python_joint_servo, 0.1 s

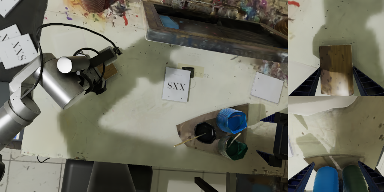R joints -6 -74 12 -80 -85 71 -7, 262 -489 65, 1 9 -100, -100 2 -1, 103. L joints -30 27 -31 -94 36 75 99, 401 89 31, 27 -30 -91, -76 -65 0, 72. Camera 292 41 873, 6 -13 -99, 14 -98 14
right.servo_j([-0.106, -1.285, 0.210, -1.402, -1.485, 1.241, -0.122])
right.gripper.move(0.103)
left.servo_j([-0.524, 0.479, -0.534, -1.646, 0.631, 1.301, 1.736])
left.gripper.move(0.072)

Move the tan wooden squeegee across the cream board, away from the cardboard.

right.servo_j([-0.124, -1.267, 0.223, -1.376, -1.475, 1.238, -0.134])
left.servo_j([-0.530, 0.475, -0.532, -1.621, 0.636, 1.285, 1.750])
left.gripper.move(0.057)
